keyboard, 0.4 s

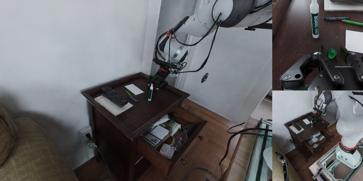R 132 418 710, -51 62 -60, -76 1 65, 41. Camera 691, 4 52 85, 100 -8 0

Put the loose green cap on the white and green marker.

> d1 x1
